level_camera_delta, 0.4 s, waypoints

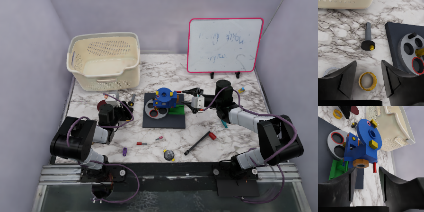R 123 776 487, -96 19 21, 1 -72 69, 46. L -164 896 488, 30 38 88, 92 -36 -15, 52. Camera 940, 1 87 49, 100 -1 0

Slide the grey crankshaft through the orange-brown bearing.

R500500500500500500499 L512515541501502514500
